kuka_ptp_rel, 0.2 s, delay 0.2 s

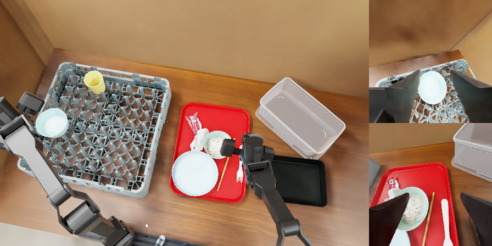R joints 20 92 51 -1 6 19, 412 -119 133, 73 15 -67, 5 -98 -17, 86. L joints 52 98 97 -39 -1 -25, 296 632 304, 46 61 -65, 89 -33 32, 50. Camera 22 31 1158, 38 7 -92, 19 -98 0

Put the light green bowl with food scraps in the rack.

R: PTP_REL {A1 1.38, A2 1.37, A3 -1.36, A4 2.45, A5 0.72, A6 1.07}
R: GRIP(86.0)
L: GRIP(50.1)
